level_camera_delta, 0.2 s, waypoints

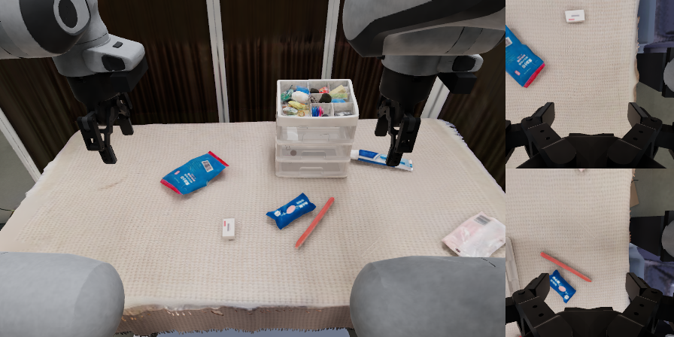R 234 373 472, -2 100 -3, -8 -3 -100, 85. L -266 364 489, 2 100 -3, -5 -3 -100, 85. Camera 675, -2 66 75, 100 3 0

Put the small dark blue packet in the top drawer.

R494508503500497500483 L503503503500504500460
